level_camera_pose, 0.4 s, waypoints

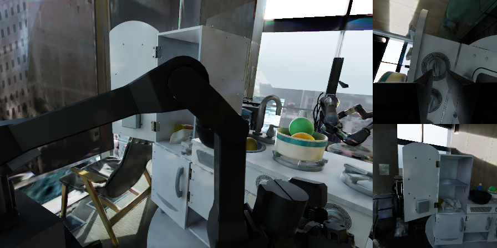R 296 274 351, 87 10 48, 3 97 -26, 21. Camera 674, 1 24 97, 100 -6 0
R574569338587510548503597474021

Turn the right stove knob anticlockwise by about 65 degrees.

R560568335587520546494595470086
